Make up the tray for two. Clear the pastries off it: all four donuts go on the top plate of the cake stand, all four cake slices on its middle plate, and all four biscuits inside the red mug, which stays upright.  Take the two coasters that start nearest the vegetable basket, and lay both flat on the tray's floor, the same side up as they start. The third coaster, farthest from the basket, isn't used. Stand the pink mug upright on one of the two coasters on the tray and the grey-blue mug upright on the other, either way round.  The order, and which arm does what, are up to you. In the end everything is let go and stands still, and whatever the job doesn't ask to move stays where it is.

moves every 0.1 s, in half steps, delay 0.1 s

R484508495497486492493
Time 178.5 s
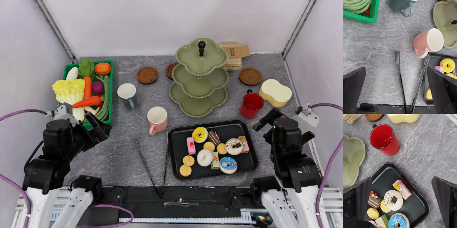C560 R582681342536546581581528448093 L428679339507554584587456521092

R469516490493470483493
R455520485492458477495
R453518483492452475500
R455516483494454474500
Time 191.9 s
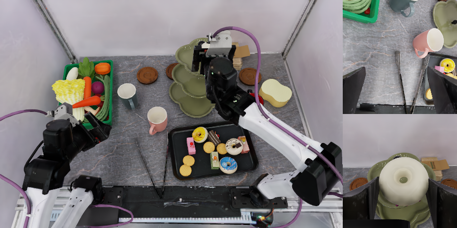C560 R525640392498500600600501502067 L428679339507555583587456521092

R494482584508514497490
R492492594504516494490
R490500594503516492490
R490498586502514494490
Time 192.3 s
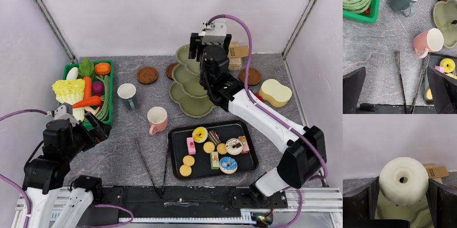C560 R523638407507497600600502493067 L428679339507555583587456521092

R496498562502510494490
R499496550502508494490
R497494542504508494490
R495490544504508494490
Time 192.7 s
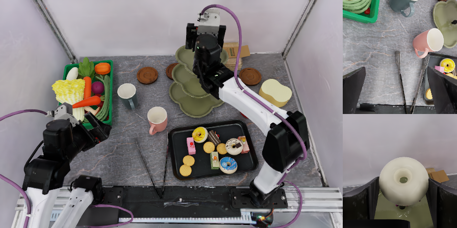C560 R523638416512495599599501488067 L428679339507555583587456521092

R495496540502506494490
R496502534500504494490
R498502528500504494490
R496500524500504494490
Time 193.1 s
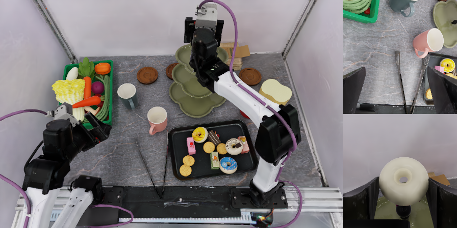C560 R522638422515494599599502485067 L428679339507555583587456521092

R494500524500504494490
R494502524498504494490
R496504524498502494490
R499506518498502494490
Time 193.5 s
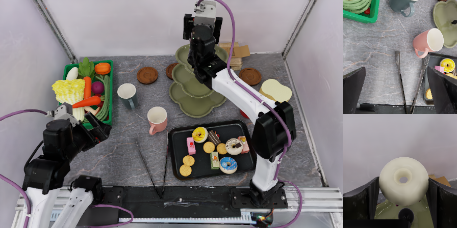C560 R522637425517492598599502483067 L428679339507555583587456521092

R499508512496500494490
R497508508496500494490
R496506506496500494490
R496508506496500494490
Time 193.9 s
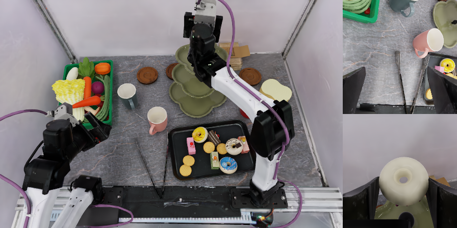C560 R522637425517492598598503483067 L428679339507555583587456521092

R494512506497500492490
R496512504497500492490
R496510502496500494490
R496504500
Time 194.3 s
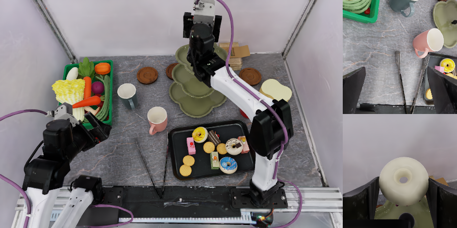C560 R522638426518493598598500482067 L428679339507555583587456521092

hold
hold
hold
hold
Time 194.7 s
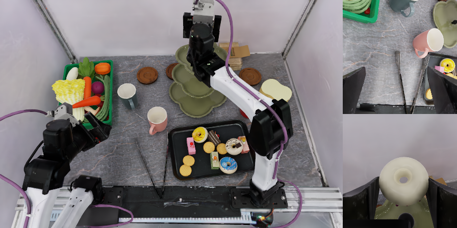C560 R522638426518493598598499482067 L428679339507555583587456521092

hold
R503502518
R508504537498498500490
R506498534502498502490
R508496523504498502490
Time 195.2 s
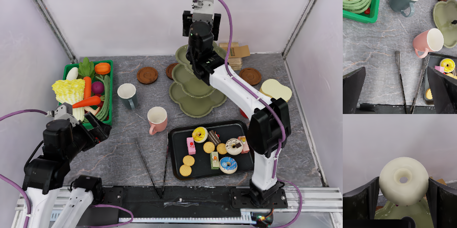C560 R523637429519493598598499481067 L428679339507555583587456521092

R501518508504496504490
R494536502508494505490
R492564499506494504490
R492586497502494502490
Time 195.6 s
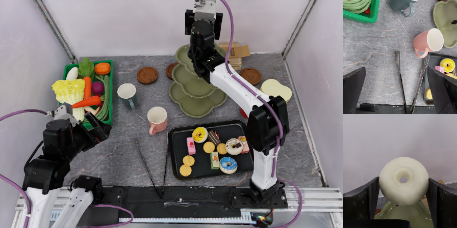C560 R524643431520493598598499480067 L428679339507555583587456521092

R492578495502494502490
R494564496506494504490
R492546497508494507490
R492542497506494504490
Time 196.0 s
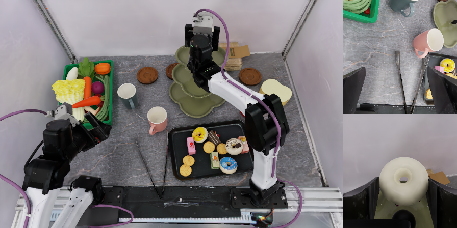C560 R524655430520495598598497480067 L428679339507555583587456521092

R492540497506494504490
R492542495504494504490
R492544495502496502490
R492540497
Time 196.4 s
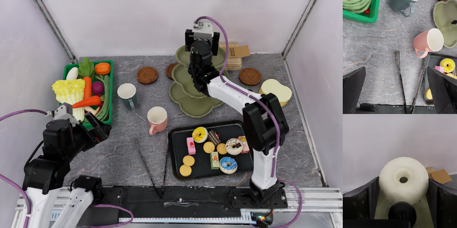C560 R524659430520494598598498480067 L428679339507555583587456521092

R492532497502496502490
R496530498
R498530496
R498534496
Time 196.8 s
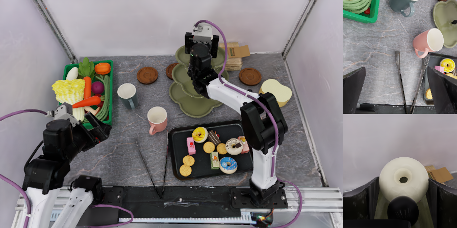C560 R524661430520494598598498480067 L428679339507555583587456521092

R498532498
R496528498
R496524498
R496520496
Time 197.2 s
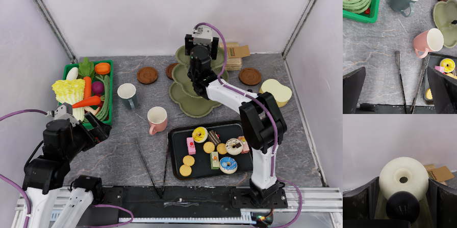C560 R524663430520494598598498480067 L428679339507555583587456521092

R498520496
R498520496
R498520496
R496516498
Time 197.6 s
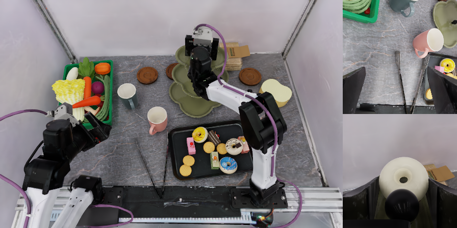C560 R524665430520494598598498480067 L428679339507555583587456521092

R496506500
R496498500504496502524
R496500500502498502524
R498500500500498502521
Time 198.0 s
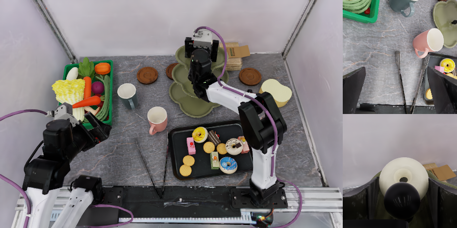C560 R524666429518493598598499482088 L428679339507555583587456521092

hold
hold
hold
hold
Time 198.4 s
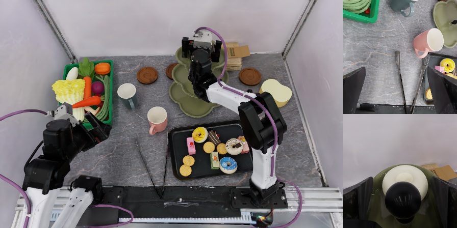C560 R524666429518493598598499482089 L428679339507555583587456521092

hold
hold
hold
hold
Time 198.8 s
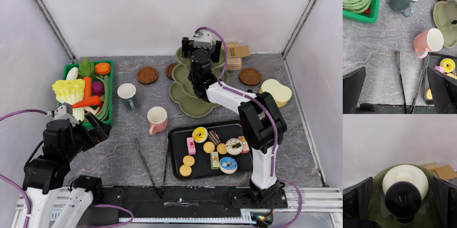C560 R524666429517493598598499482089 L428679339507555583587456521092

hold
hold
R500496500
R500494500
